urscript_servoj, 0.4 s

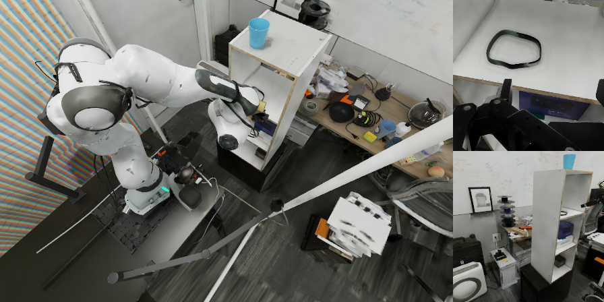R joints -24 -7 -5 -146 106 141 43, 529 -173 82, 85 24 -47, 27 -96 0, 88. Camera -24 -474 849, 35 30 -89, 65 -76 0
servoj([-0.4120, -0.1135, -0.0830, -2.5565, 1.8549, 2.4615, 0.7500])
rq_move(0)

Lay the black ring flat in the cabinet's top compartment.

halt
